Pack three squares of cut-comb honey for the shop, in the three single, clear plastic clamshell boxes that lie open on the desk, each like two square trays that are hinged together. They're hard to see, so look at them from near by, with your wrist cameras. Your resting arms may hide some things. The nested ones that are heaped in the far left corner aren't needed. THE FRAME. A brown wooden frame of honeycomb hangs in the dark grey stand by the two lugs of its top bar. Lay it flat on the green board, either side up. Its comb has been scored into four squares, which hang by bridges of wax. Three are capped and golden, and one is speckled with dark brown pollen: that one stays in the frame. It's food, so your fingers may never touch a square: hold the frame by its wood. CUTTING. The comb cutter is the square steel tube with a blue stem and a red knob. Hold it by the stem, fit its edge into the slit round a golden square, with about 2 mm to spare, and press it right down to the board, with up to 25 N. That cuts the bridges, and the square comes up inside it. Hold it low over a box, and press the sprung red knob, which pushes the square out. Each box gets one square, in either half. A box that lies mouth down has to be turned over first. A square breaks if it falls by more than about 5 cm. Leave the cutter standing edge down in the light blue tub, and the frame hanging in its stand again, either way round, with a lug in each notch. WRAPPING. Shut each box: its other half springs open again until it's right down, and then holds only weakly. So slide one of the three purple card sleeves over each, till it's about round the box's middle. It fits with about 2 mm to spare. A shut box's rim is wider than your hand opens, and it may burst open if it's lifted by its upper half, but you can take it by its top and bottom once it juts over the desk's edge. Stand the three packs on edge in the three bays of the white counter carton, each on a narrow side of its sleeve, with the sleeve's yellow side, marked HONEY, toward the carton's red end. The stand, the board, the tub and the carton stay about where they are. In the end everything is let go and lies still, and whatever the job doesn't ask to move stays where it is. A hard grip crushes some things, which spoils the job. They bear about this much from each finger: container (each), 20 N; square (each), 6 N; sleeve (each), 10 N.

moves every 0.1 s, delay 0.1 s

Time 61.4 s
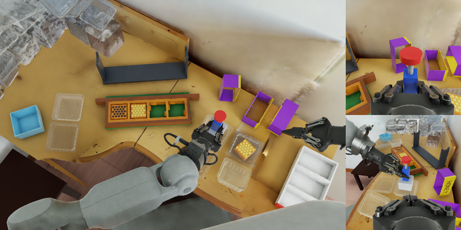C568 R576719333423558527533500594002e645631231 L533743347545552572586498449026e420692261

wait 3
R493500502 L499503500500502500490
R486500505500501500500 L499506500500503500490
R468499510 L497506500
R454498514 L497505499
R443495517 L499502499
R441495517 L499502499
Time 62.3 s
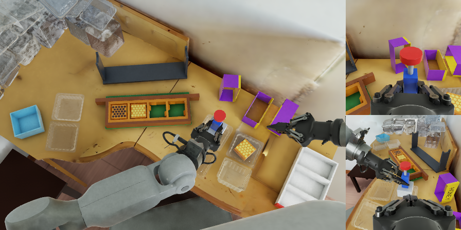C568 R564719338425559529536500593002e646631238 L533744347547552571585497447026e420691261

R442496516 L499502499
R445498515501498501500 L499502499
R456501512 L500502499e498496505
R465503508 Le499495505
R477507506
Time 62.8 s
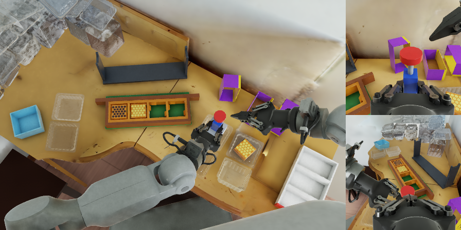C568 R540719346424558529535499594002e645629257 L533744347547552571584497446026e419690262

R483511503
R491515501
R495517500
R498518500
R500518499
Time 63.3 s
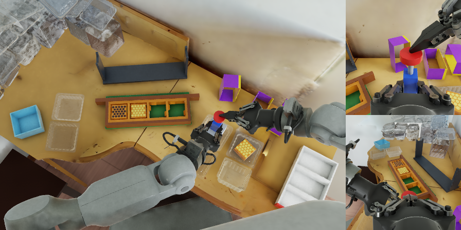C568 R533724348423557528534499594002e642628268 L533745347547553571584498447026e419690263

R502518498 L501497500
R503516498 L501497501
R504514498 L503495501
R504511498 L503496501
R503507498 L501498501
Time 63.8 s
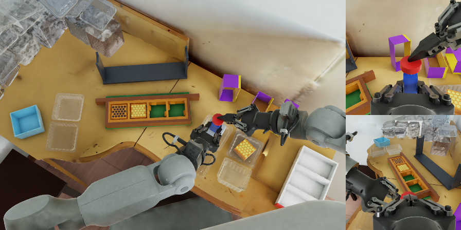C568 R532729348423557528534499594002e641627273 L533745347547553571584498446026e419690263

R502505498
R502504499
R502503499
R502503499
R502503498
R502503499
R501502499
R501502499
